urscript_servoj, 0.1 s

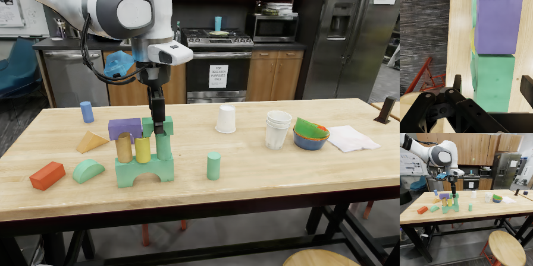R joints -7 11 -27 -106 6 118 34, 515 -324 175, 1 -1 -100, 94 33 0, 72. Camera -56 -476 487, 87 7 -50, 9 -100 3
servoj([-0.1204, 0.1915, -0.4732, -1.8578, 0.1116, 2.0524, 0.5941])
rq_move(46)

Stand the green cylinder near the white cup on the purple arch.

servoj([-0.1196, 0.1703, -0.4738, -1.8514, 0.0992, 2.0261, 0.5953])
